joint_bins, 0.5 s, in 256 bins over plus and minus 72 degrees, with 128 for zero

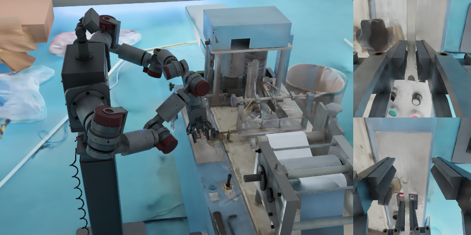R joints 163 -112 -77 -58 -17 115 111, 431 -76 117, 17 10 -98, -98 -1 -18, 47. L joints 10 101 -19 -56 -58 90 11, 451 51 77, 22 -9 -97, -97 -3 -22, 11. Camera 115 -1553 1267, 11 82 -56, 99 -14 0

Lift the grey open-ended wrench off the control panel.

129 130 123 130 135 129 132 147 123 138 137 139 122 121 126 0
